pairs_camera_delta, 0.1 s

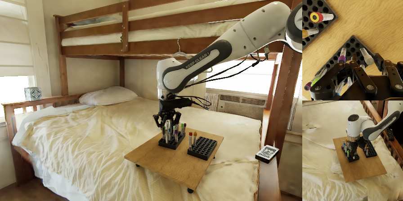R 80 152 800, 5 97 25, -96 11 -26, 41. Camera 617, 3 -98 -22

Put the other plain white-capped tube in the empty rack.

position x=+0 y=+0 z=+0 rotation rx=+0.0 ry=+0.0 rz=-0.1 grip=-1
